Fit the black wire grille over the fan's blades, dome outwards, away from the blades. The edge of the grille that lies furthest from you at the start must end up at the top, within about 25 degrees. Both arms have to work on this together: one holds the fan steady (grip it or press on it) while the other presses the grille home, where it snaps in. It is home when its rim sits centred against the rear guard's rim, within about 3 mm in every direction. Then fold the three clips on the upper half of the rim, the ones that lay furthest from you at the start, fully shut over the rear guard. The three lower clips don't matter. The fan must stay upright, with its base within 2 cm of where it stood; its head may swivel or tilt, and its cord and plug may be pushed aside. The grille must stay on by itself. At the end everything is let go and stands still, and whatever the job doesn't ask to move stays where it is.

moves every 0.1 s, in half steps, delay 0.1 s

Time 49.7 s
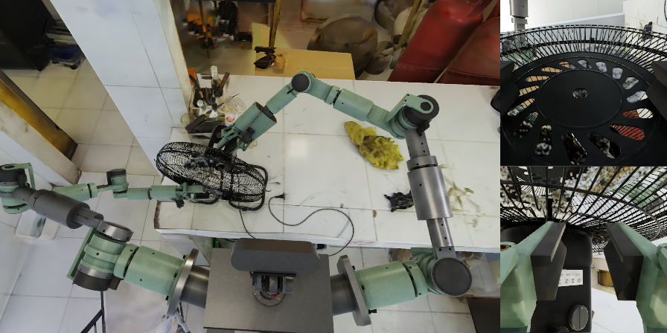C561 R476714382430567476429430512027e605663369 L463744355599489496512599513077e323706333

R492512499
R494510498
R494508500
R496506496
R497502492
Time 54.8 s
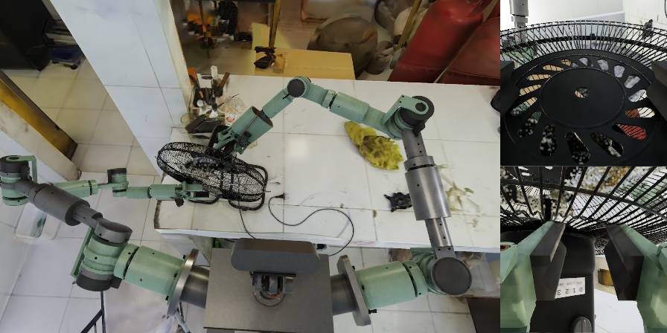C561 R473717381430567477429430512027e603664370 L463744356599489497511598513077e325701337

hold
R508492503 L490502495
R516486507 L479504489
R521482509 L475504490
R519482509502500500500 L477506489
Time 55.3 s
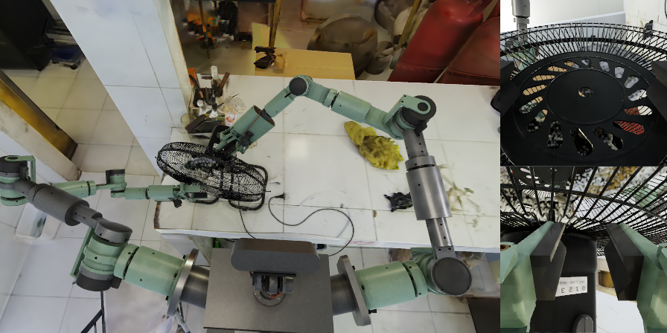C561 R476716381430567476429431512027e604664370 L460744355599488496512598513077e324700336

R518484503 L476504496500502500500
R518484497 L472504504
R518484495 L472504506
R518482495 L474504506
R518482497 L474502506500502500500
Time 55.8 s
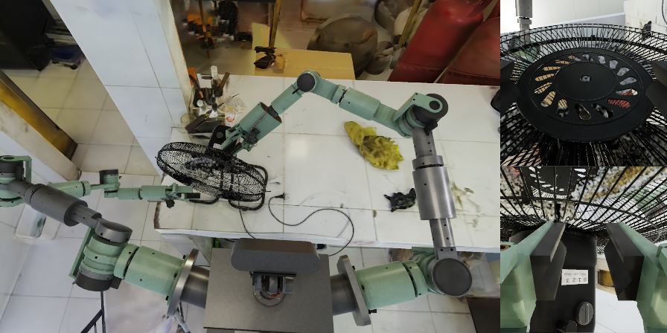C561 R481712380430568476429431510027e609661369 L454745355599488496512598513077e323697335

R518484497 L472502504
R518484495 L472504504
R514488497 L480504503
R514490495 L482502503500502502500
R517488491 L476502506
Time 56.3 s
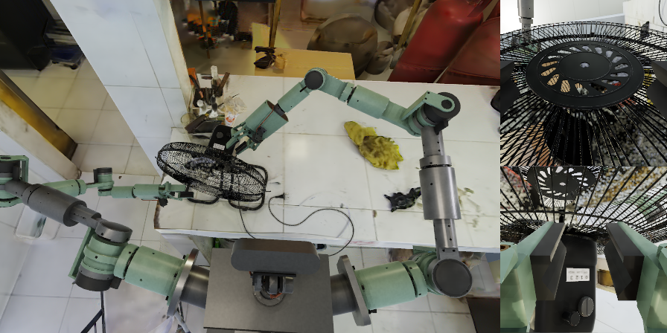C561 R485708379430568476429431510027e614658368 L447746356599489495512598513077e322695334

R520486493502502500500 L472504506
R520486493 L472504506
R518488493502504500500 L472502506
R519488491 L472502506500502500500
R519488491 L472504506
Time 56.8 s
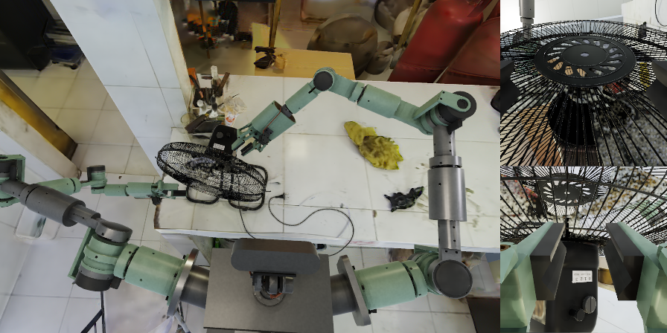C561 R490705375430568478429430510027e620654367 L440746358599489494512598513077e322693333

R514490495 L480502503
R514494493502504500500 L480502503
R517496487504506498500 L474504506
R519494487506506498500 L472504506502502500500
R519494487506506500500 L472502506
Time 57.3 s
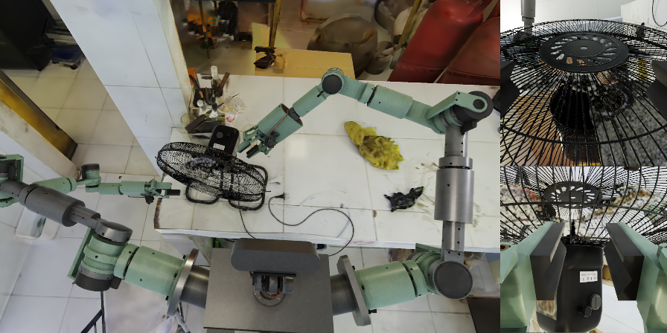C561 R495703371430569482428431511027e627650364 L433747360599489493512598514077e321692332

R519496489504504500500 L472502508
R519496489504504500500 L474502506
R521494487504506500500 L474502506
R515496489 L480502503
R513496491504506500500 L492502501
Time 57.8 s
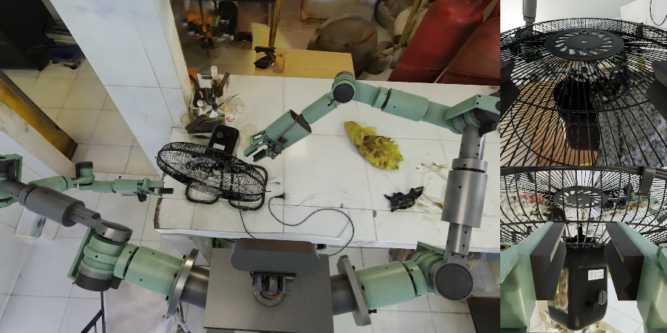C561 R500702368430570487429431511027e634645360 L426748361599489492512598514077e321692332

R515498487508508499500
R517498485508506501500
R515496487506506502500
R515498489506506500500
R513498489506506502500
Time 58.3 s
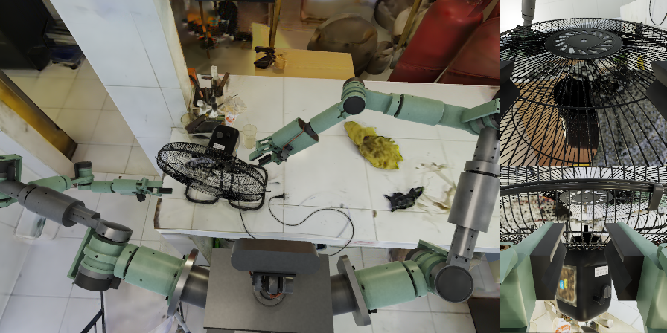C561 R504702364430571494429430511027e640641356 L426748361599489492512598514077e321692332

R510498493504504502500
R506498494506506502500
R505500492508508503500
R507500492508506503500
R506500494506506504500
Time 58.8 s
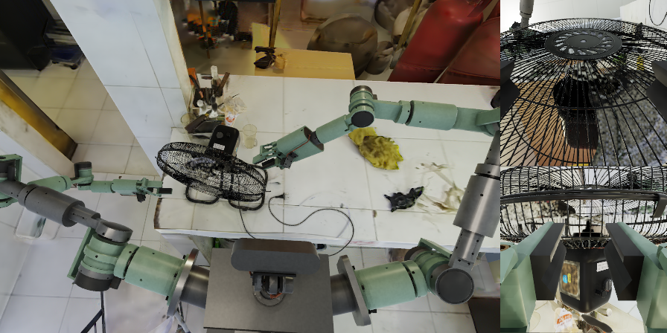C561 R507702361428570502431429510027e643636351 L426748361599489492512598514077e321692332

R506500494506504504500
R506500494506504504500
R504500496504504502500
R502500498504504502500
R502500498504504502500
